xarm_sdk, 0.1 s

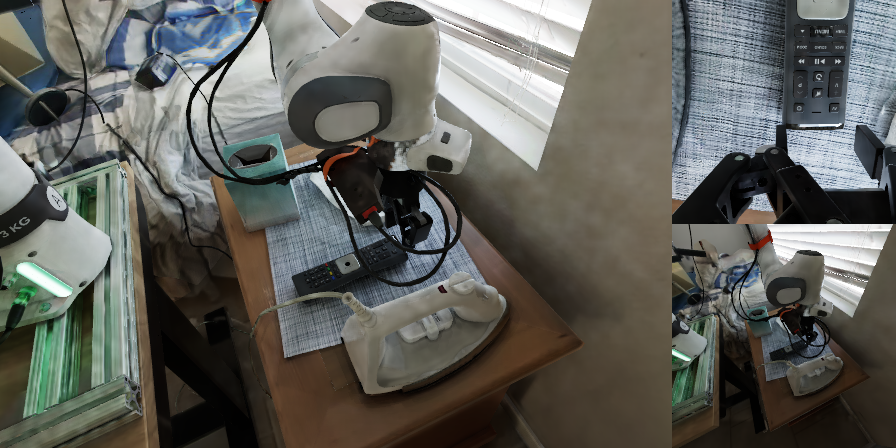R 487 -134 48, -2 1 -100, 2 100 1, 53. Camera 280 -498 542, 19 65 -73, 90 -41 -13
arm.set_servo_cartesian([486.6, -133.6, 48.3, 179.3, -0.9, 179.1])
arm.set_gripper_position(514)

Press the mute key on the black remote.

arm.set_servo_cartesian([464.2, -130.8, 60.5, 177.2, -8.2, 179.8])
arm.set_gripper_position(119)
